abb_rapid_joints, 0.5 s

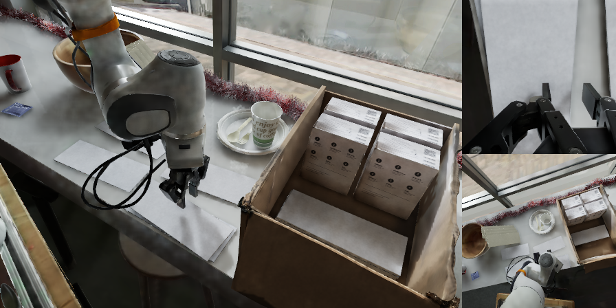R joints -16 23 -3 -148 -3 170 64, 391 -140 32, -5 0 -100, 98 20 -5, 40. Camera 134 -542 603, 52 53 -68, 73 -69 2
MoveAbsJ [-16.3,23.3,-3.2,-147.8,-3.2,170.3,63.9], vmax, fine, tool0;
g_MoveTo 39.8;

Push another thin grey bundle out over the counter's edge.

MoveAbsJ [-16.6,26.7,-3.0,-146.5,-3.1,172.7,63.8], vmax, fine, tool0;
g_MoveTo 39.7;
